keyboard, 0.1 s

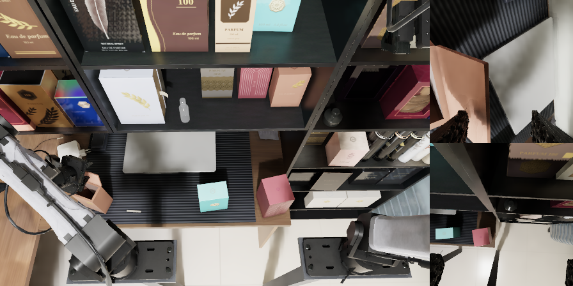R 315 363 369, -1 88 47, 100 0 2, 94. L -402 922 389, 21 82 53, 27 -57 77, 50. Camera 1132, 0 89 47, 100 0 0

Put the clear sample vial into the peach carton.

L> d5 r10 s6 e1 j2 x1
